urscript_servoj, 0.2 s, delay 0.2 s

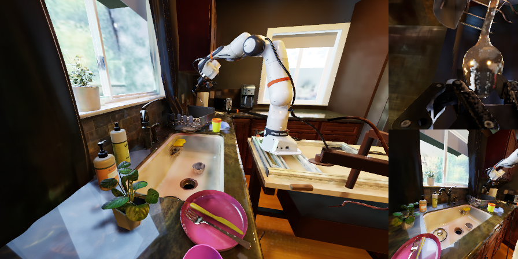R joints -19 16 -18 -105 50 154 -73, 637 -429 302, 67 -15 -72, 9 99 -13, 43. Camera 309 934 377, 21 -93 -31, -97 -22 0
servoj([-0.3325, 0.2719, -0.3110, -1.8257, 0.8750, 2.6876, -1.2743])
rq_move(130)

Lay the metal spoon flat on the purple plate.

servoj([-0.1003, -0.0393, -0.3272, -2.2144, 0.2432, 2.7889, -0.5554])
rq_move(244)
